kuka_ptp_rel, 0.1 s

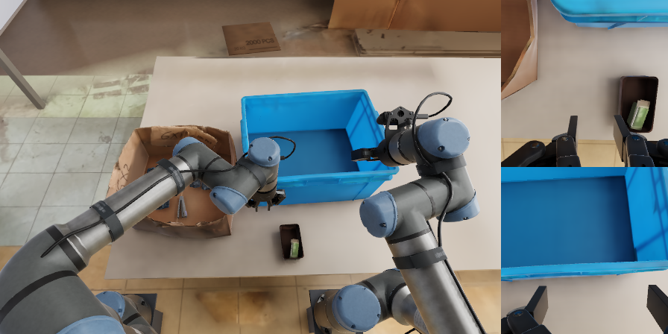R joints -71 -54 -112 -78 82 15, 370 -405 410, 46 1 -89, 1 -100 0, 87. L joints -131 -94 -99 -76 88 -46, 295 -98 239, 0 -4 -100, 7 -100 4, 34. Camera -86 -33 1081, 54 -3 -84, -2 -100 2

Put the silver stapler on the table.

R: GRIP(87.6)
L: PTP_REL {A1 3.14, A2 1.78, A3 -1.71, A4 -0.44, A5 0.14, A6 2.70}
L: GRIP(38.6)
